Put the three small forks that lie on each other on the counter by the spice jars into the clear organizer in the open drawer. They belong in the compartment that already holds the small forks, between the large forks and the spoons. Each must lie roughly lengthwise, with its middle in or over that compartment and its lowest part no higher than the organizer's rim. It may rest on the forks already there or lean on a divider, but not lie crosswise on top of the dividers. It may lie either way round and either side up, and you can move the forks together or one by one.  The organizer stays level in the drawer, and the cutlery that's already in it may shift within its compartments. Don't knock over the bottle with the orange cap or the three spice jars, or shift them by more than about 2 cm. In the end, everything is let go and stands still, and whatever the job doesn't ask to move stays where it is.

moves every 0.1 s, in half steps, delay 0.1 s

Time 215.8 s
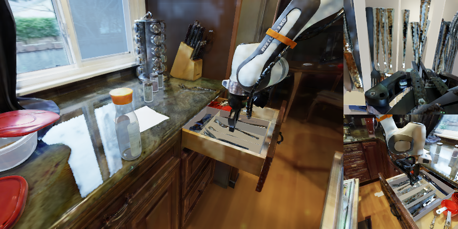C529 R571608404499600499447499416008e619457342

R498542511
R497530514
R496518515500500500514
R495512518500500500513
R494510516500500500512
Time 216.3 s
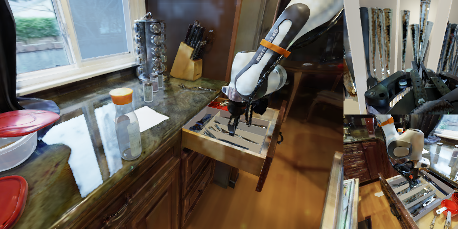C529 R572613403499600500447499415017e615460345

R496510515
R495510513
R496512512
R497510509
R499508506
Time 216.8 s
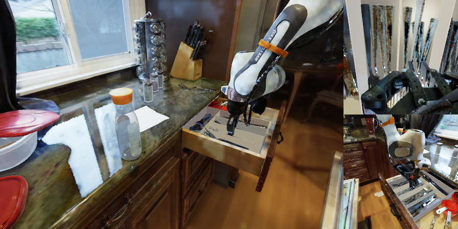C529 R571614404499600500447499415021e615460346

R498504501
hold
hold
hold
hold
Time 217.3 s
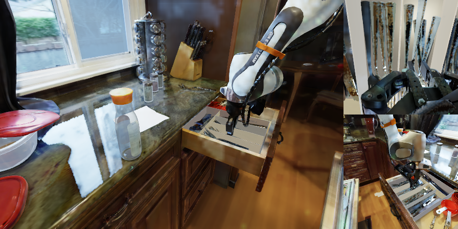C529 R571615405500600500447499415021e614461347

hold
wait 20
R500486500
R500472500
R500434500
R503398501
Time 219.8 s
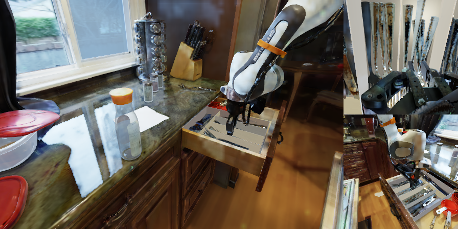C529 R571612405499600499447499415021e617459344

R504362499
R507338500501498497500
R504328509501492497506
R500328522502488499506
R485346556503484498510
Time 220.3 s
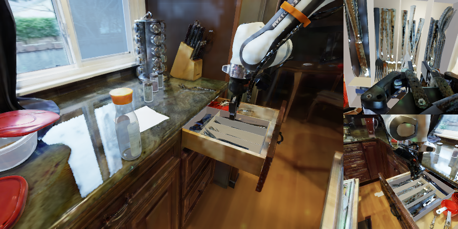C529 R570585405498600498449497414027e631452335

R473368587504482495505
R456410623504478495508
R445448650504478492500
R435484666503478491505
R426512675500478490500
